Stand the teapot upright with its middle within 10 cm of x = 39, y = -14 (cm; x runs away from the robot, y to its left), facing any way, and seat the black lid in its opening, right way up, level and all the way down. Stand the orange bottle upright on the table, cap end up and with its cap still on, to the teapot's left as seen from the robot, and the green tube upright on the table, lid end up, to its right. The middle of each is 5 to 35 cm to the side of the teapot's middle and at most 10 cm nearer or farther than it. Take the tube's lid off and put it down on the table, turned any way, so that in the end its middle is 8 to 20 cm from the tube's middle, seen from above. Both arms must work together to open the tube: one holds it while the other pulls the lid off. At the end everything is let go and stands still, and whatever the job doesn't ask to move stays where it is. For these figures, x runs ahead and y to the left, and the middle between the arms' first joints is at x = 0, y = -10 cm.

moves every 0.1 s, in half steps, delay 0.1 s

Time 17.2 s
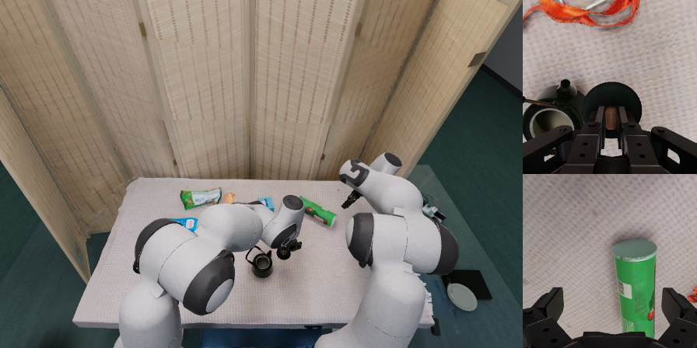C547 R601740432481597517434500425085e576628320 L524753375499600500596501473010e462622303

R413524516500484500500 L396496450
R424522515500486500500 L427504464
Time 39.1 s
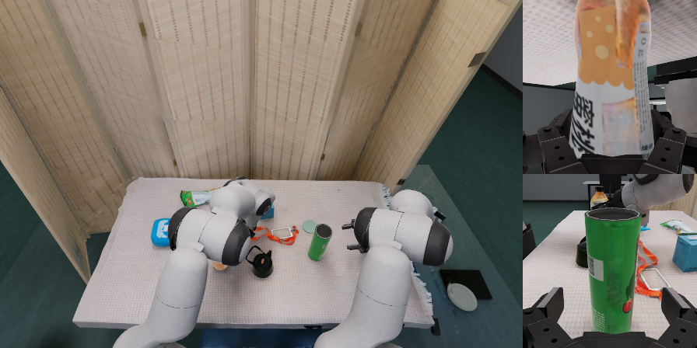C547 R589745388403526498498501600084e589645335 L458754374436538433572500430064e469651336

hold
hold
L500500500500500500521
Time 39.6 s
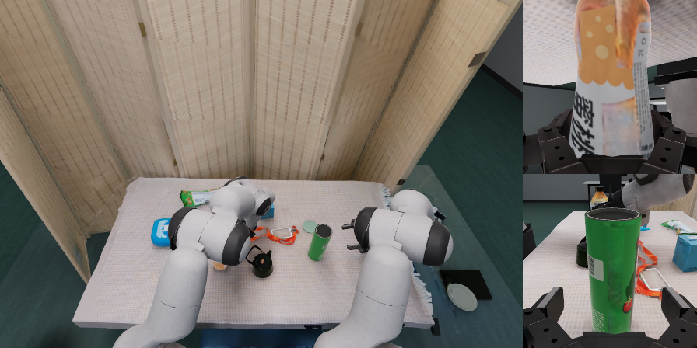C547 R589745388403526498498501600084e589645335 L458755374435538433572500430070e469651336

L500498500500500500515
L510490509500500500506
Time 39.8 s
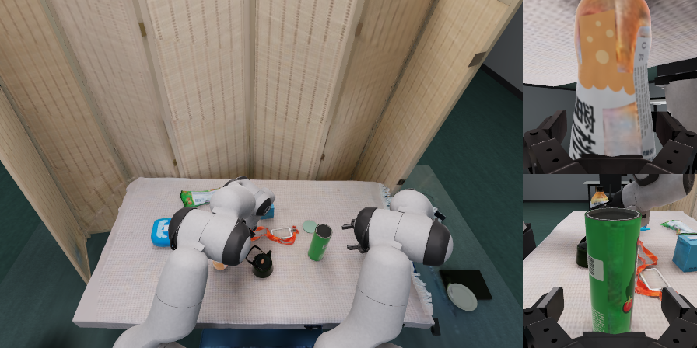C547 R589745388403526498498501600084e589645335 L458755374435537433572500430082e469651336

L521484519
L545472544
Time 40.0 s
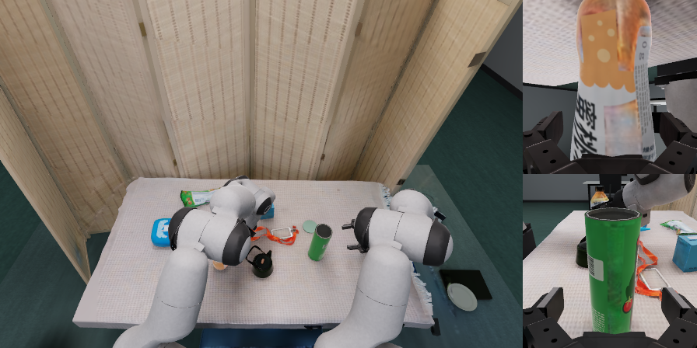C547 R589745388403526498498501600084e589645335 L458754375435538434572500430085e469652336

L561466559
L565452565
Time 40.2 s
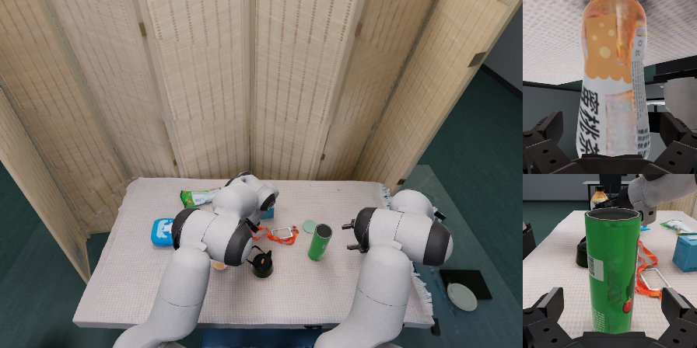C547 R589745388403526498498501600084e589645335 L463751380435538434571500430085e471655337

L559442559
L541450543
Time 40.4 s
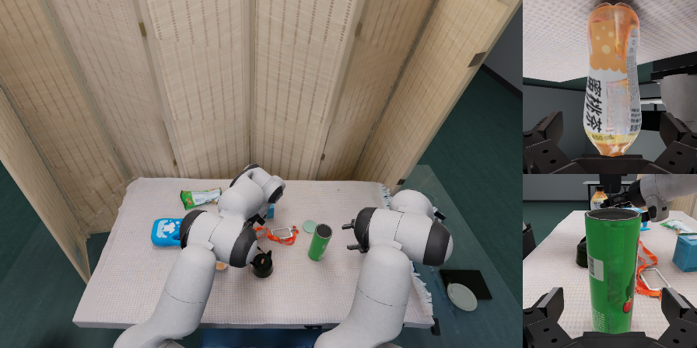C547 R589745388403526498498501600084e589645335 L471744388435538434571500430085e474661340

L526464529
L510488509
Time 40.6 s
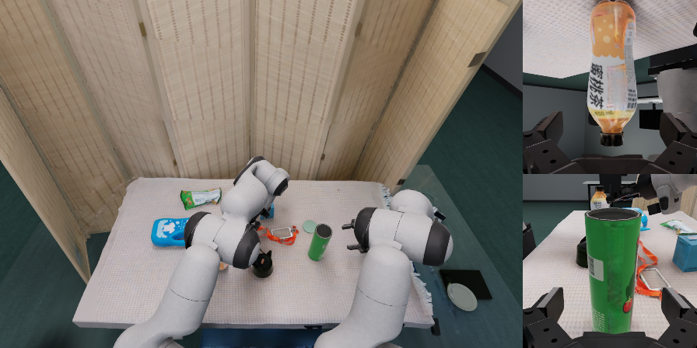C547 R589745388403526498498501600084e589645335 L474741391436538434572500430085e475664341

L503498503
hold
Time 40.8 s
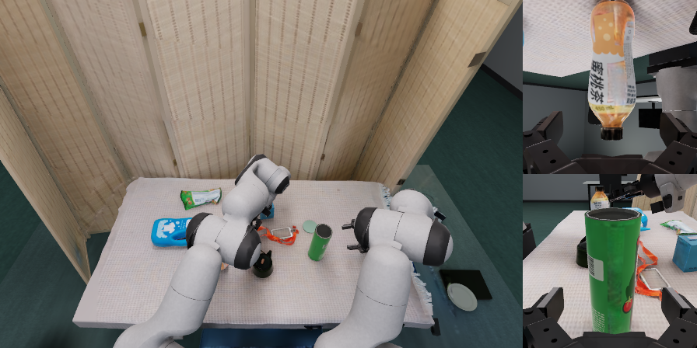C547 R589745388403526498498501600084e589645335 L474740391436538433572500430085e476666341

hold
hold
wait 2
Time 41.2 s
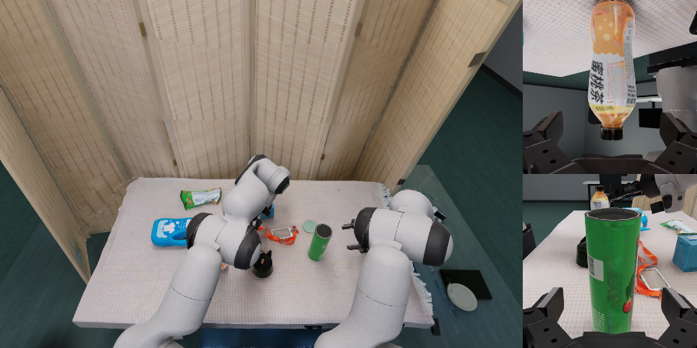C547 R589745388403526498498501600084e589645335 L474740391436538433572500430085e476666341

hold
hold
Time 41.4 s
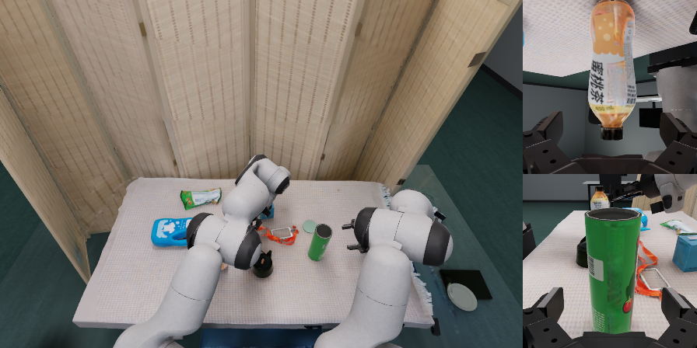C547 R589745388403526498498501600084e589645335 L474740391435537433572500430085e476666341

hold
hold
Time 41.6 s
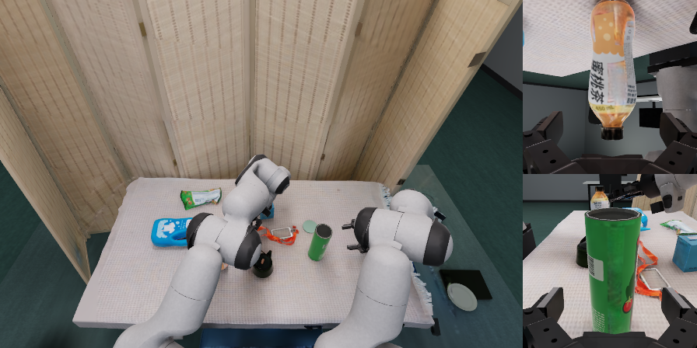C547 R589745388403526498498501600084e589645335 L474740391435537433572500430085e476666341

hold
hold
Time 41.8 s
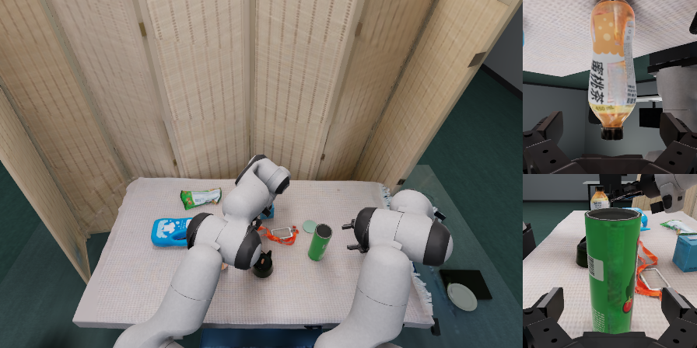C547 R589745388403526498498501600084e589645335 L474740391435537433572500430085e476666341

hold
hold
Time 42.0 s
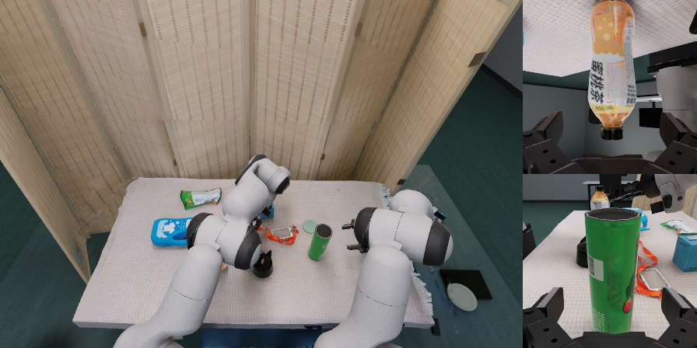C547 R589745388403526498498501600084e589645335 L474740391435537433572500430085e476666341

done
